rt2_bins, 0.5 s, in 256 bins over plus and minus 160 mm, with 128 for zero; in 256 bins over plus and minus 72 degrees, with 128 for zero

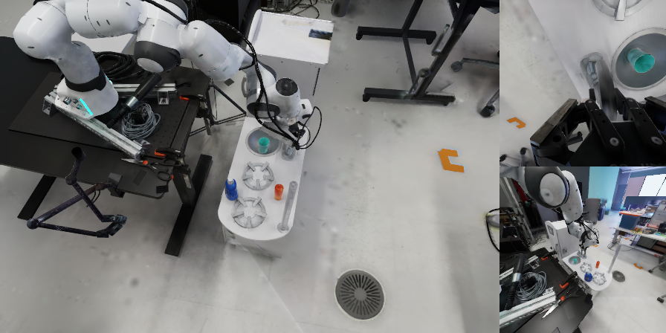R 694 167 140, 8 18 -98, -95 31 -2, 31. Camera 760 -675 1266, -14 50 -85, 96 27 0

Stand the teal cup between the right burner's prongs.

0 99 139 179 122 131 122 81
